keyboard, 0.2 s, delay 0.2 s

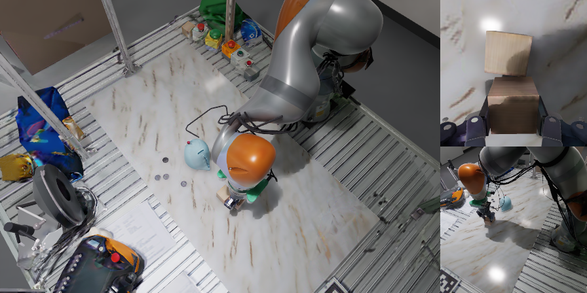R 86 1054 323, 0 100 1, 64 -1 77, 49. Camera 1121, 2 89 45, 100 -2 0

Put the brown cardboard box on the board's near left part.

> a1 f2 w1 x40
